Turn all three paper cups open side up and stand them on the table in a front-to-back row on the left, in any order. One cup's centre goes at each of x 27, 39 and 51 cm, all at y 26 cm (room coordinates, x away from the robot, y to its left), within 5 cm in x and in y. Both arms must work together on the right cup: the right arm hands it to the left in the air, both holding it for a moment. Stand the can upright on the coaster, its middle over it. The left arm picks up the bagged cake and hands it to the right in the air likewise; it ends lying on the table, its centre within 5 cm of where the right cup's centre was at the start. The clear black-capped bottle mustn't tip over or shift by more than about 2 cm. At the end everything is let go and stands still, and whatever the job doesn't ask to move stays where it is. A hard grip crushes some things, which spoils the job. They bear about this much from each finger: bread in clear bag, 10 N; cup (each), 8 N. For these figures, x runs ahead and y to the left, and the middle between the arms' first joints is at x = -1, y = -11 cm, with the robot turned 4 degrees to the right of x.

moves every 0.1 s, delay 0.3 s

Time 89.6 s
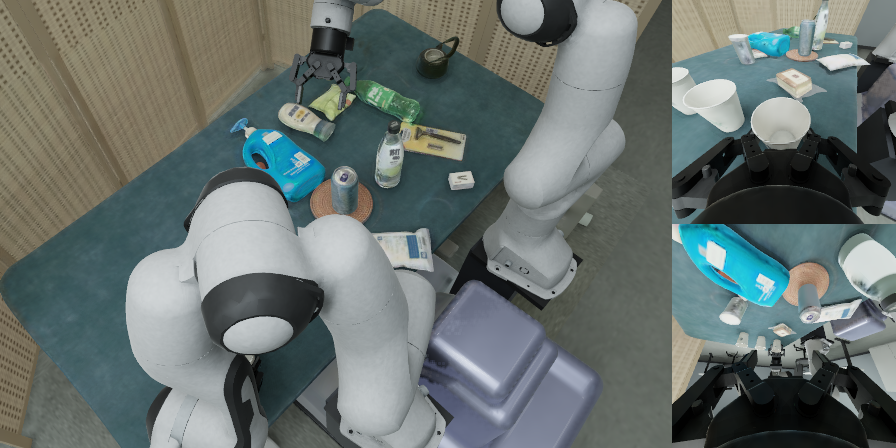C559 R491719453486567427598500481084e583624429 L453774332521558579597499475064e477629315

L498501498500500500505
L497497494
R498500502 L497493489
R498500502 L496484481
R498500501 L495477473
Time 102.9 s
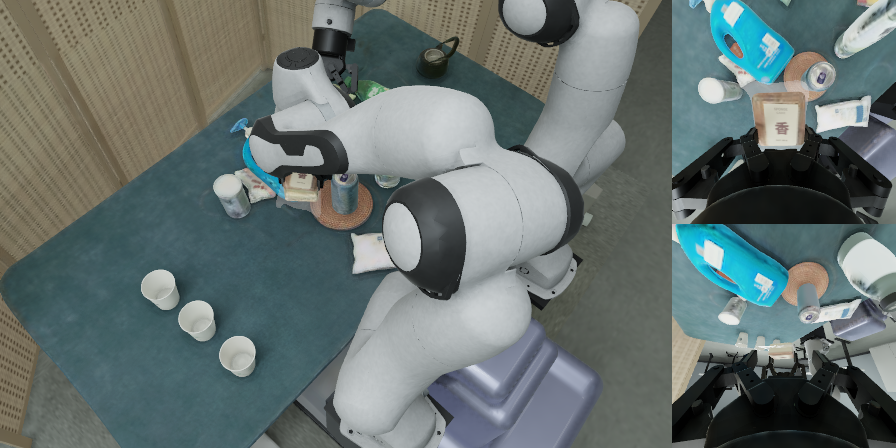C559 R491719453486567427598500481084e584624429 L483733413498600497599502488066e538618321

L506501525502506497500
L506501523501504498500
L506502521501503498500
L506502520501502498500
L507501520501501497500
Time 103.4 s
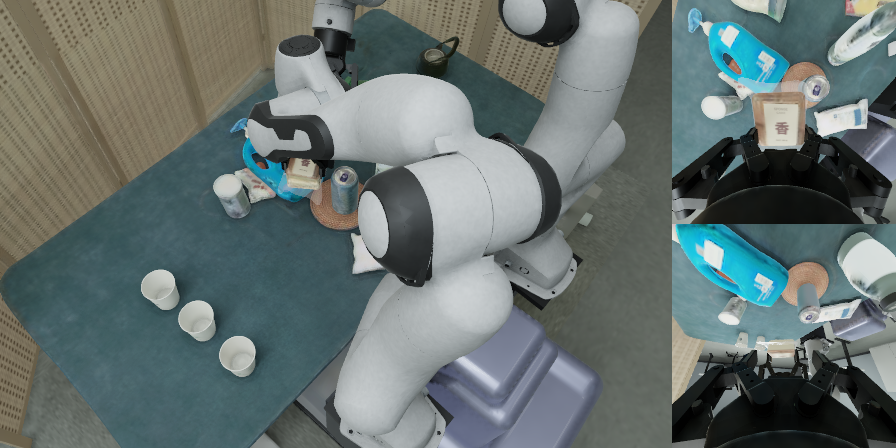C559 R491719453486567427598500481084e584624429 L484732420498600498598502482066e532617324

L506501520501501497500
L506501518501501497500
L506502514501501497500
L506502511
L505502509
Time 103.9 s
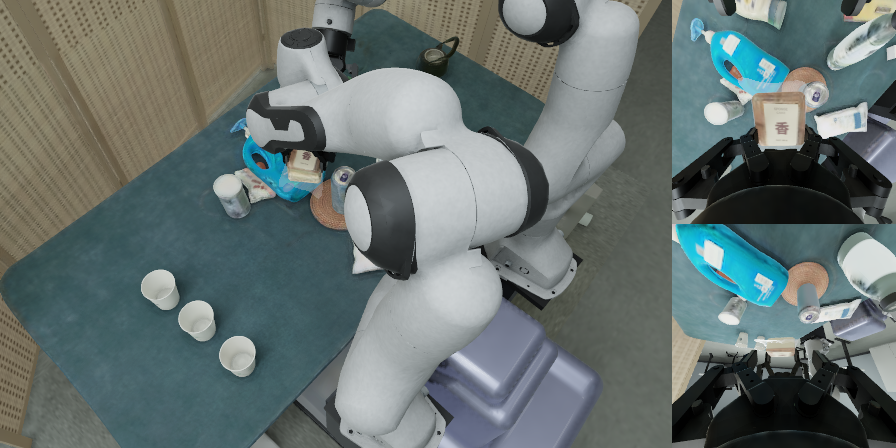C559 R491719453486567427598500481084e584624429 L484731424498600499598502481066e529617326

L505502509
L505502509
L505502508
L503501506
L502501503
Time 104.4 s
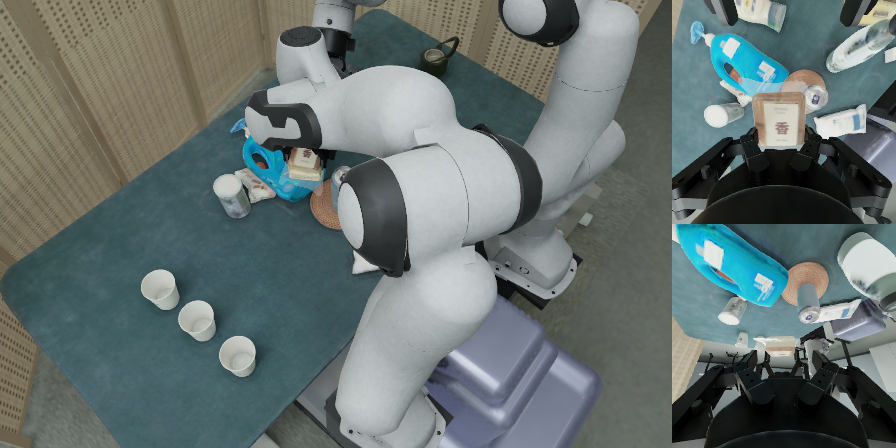C559 R491719453486567427598500481084e584624429 L485732425499600499598501481066e528617327

hold
hold
hold
hold
hold
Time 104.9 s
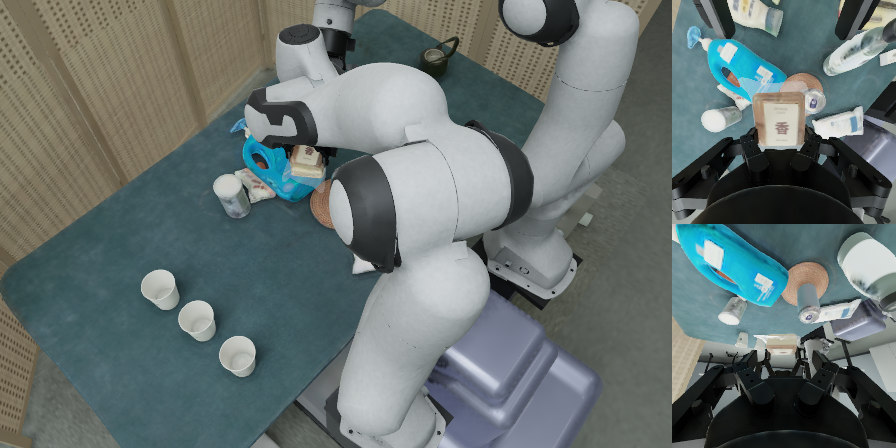C559 R491719453486567427598500481084e583624429 L486732427501600499598499481066e526617328

R498508495
R497515490
R494524484500499499500
R492531478500498499500
R491529475
R491525474
R493517475
R494511475
R495508476
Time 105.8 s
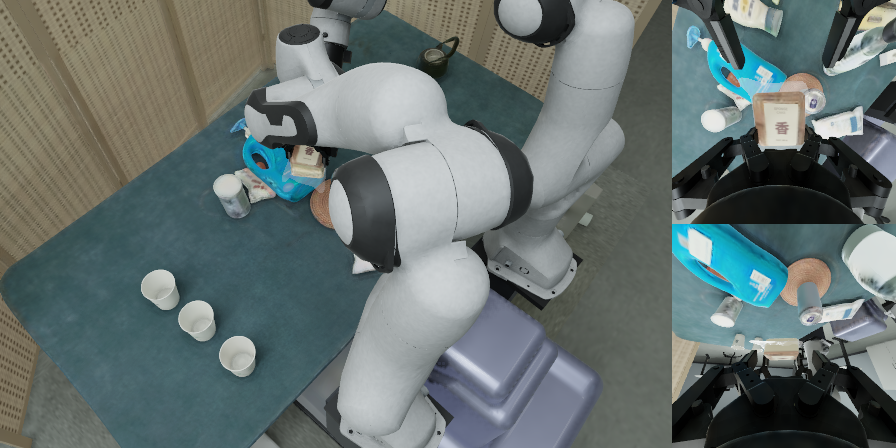C559 R489726447489566426598497483084e581625429 L486732427501600499598499480066e526617328

R496507476
R498505479503501501500
R500504482503502501500
R502502487503502501500
R503501491503502501500
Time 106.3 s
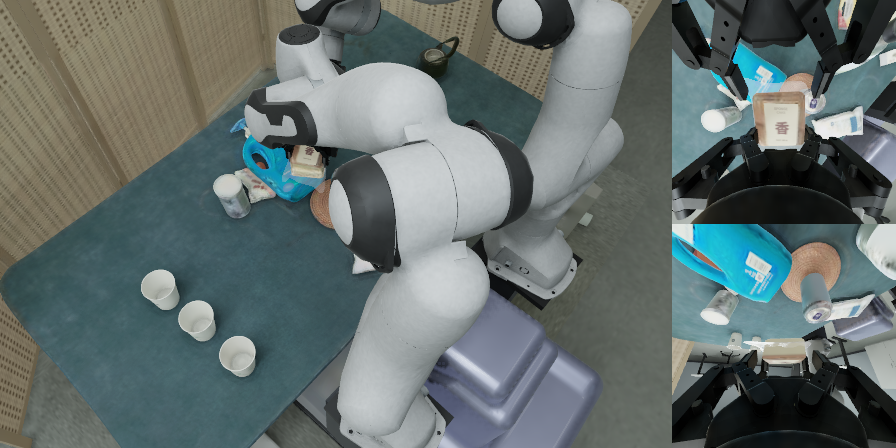C559 R487729439490566425599497484084e580625429 L486732427501600499598499480066e526617328

R503501493503502501480
R503501494503502501480
R503501494502502501481
R503501494502501500495
R503500494
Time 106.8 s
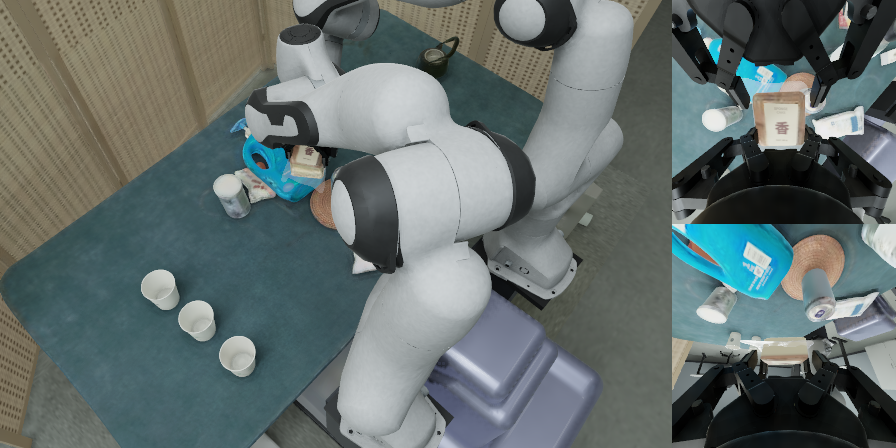C559 R486729438489566426599498483069e580625427 L486732426500600499598500480066e527617327

R502500495 L500499502
R501499496 L500499503
R500500497 L499498503
R500501497 L499498503
R500501498 L499498503
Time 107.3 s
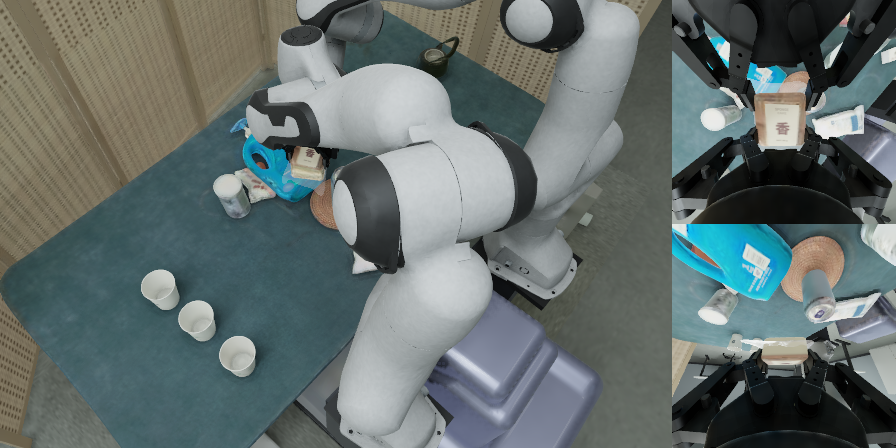C559 R487729437487568428598499482065e582623425 L486732426500600499598500480066e527617327

L499498503501500500519
L499498503501500500519
L499498502500500500516
R499500502
R501498516500503501500 L500492494
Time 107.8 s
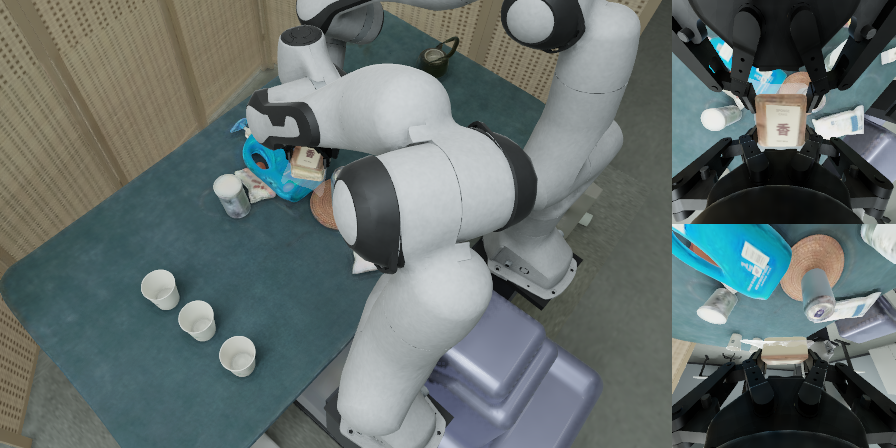C559 R487730436488568427598499483065e582623425 L486732427500600500598500481082e527617327

R503497527500505501500 L500483490
R510496539500507501500 L498472483
R517495547500509501500 L497464476
R516495543500507501500 L497467476
R521494542500507502500 L497473469
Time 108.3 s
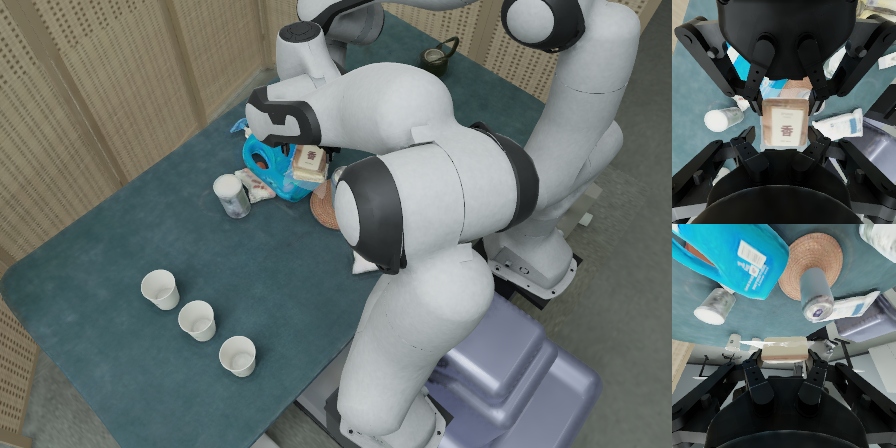C559 R489730438487568427598498480065e582623426 L485729427501600501598499482085e530617326

R523493540501507502500 L497480464
R527493541501507503500 L496486458
R522493531501504503500 L497494464
R525494532501504503500 L498497464
R528495533502505503500 L499498465
